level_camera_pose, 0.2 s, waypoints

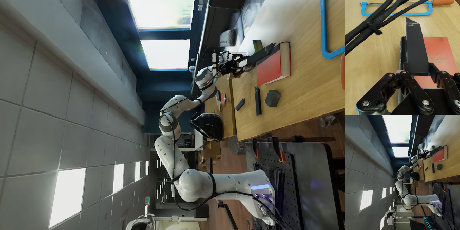R 822 383 -542, -73 66 17, 24 2 97, 43. Camera 516, 96 -4 -28, 4 100 0
R705596114427566517524502597043

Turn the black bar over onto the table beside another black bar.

R716581123443582511518499598003
